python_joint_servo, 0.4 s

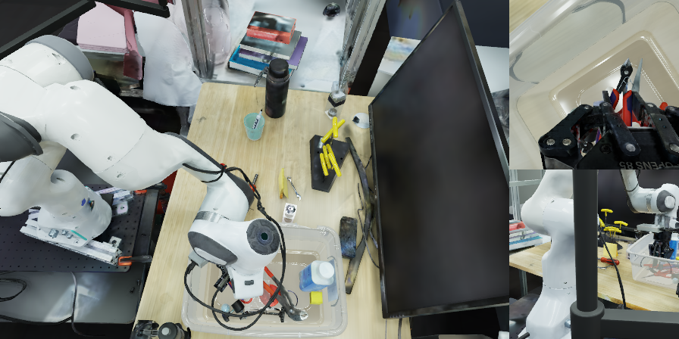R joints -11 20 -9 -125 -1 131 16, 454 -186 64, -28 0 -96, 58 80 -17, 33. Camera 530 -382 977, -1 50 -86, 100 1 0
arm.servo_j([-0.197, 0.350, -0.152, -2.188, -0.024, 2.290, 0.273])
arm.gripper.move(0.033)

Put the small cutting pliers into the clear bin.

arm.servo_j([-0.210, 0.363, -0.136, -2.215, 0.007, 2.345, 0.229])
arm.gripper.move(0.007)
